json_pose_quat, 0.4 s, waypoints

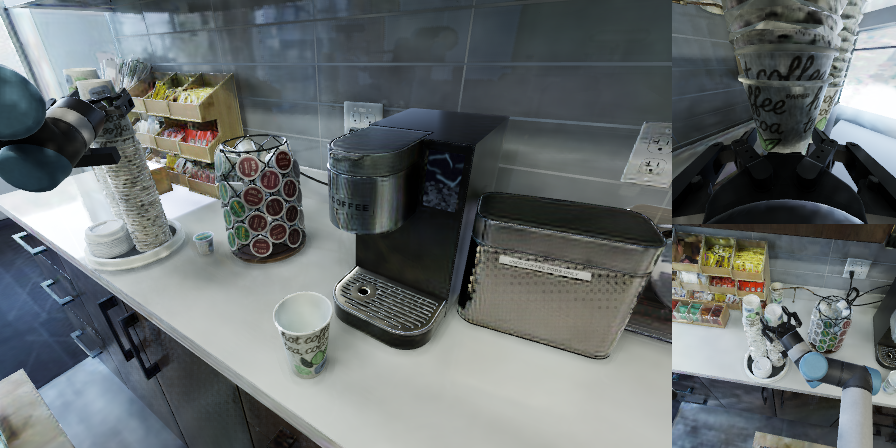R 475 281 382, 68 69 24, -71 70 -1, 85. Camera 169 -544 457, 71 52 -48, 58 -81 -3
{"arm": {"position": [0.475, 0.281, 0.382], "rotation": [0.729, -0.239, 0.567, 0.301], "gripper": 0.085}}

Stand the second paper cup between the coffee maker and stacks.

{"arm": {"position": [0.479, 0.283, 0.382], "rotation": [0.728, -0.238, 0.568, 0.301]}}
